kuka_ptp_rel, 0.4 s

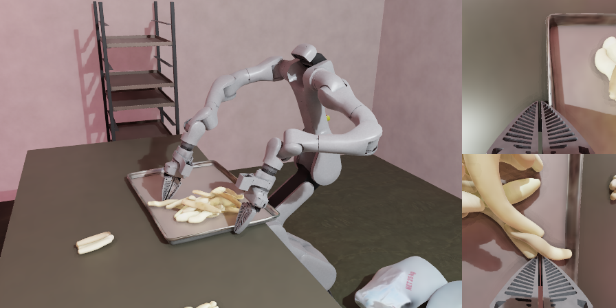R joints 9 -2 -103 -62 20 -52 35, 672 53 22, 44 5 -90, 89 10 44, 4. L joints 90 68 -11 -120 -107 51 49, 465 394 22, 50 6 -87, 10 -99 -1, 2. Camera 954 1695 827, -31 -89 -34, -94 33 0

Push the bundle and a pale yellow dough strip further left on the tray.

R: PTP_REL {A1 -0.19, A2 1.09, A3 0.11, A4 0.78, A5 0.01, A6 -0.37, A7 0.01}
R: GRIP(4.0)
L: PTP_REL {A1 -0.16, A2 0.06, A3 0.16, A4 0.00, A5 -0.12, A6 0.00, A7 0.18}
L: GRIP(3.9)
